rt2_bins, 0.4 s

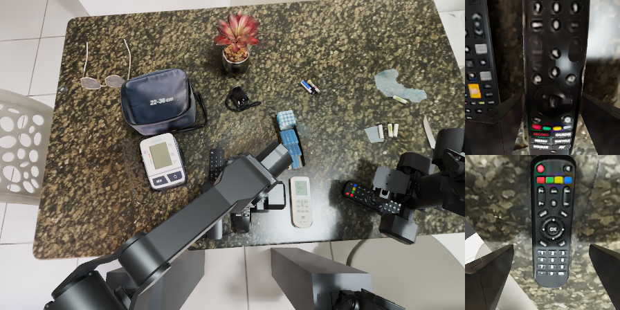R 238 -354 63, -1 1 -100, 90 -44 -2, 69. L 243 -14 26, -2 0 -100, 0 -100 0, 49. Camera 178 -3 655, 28 2 -96, 0 -100 -2

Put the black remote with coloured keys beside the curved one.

0 128 127 103 131 127 128 45 128 128 162 128 128 128 93
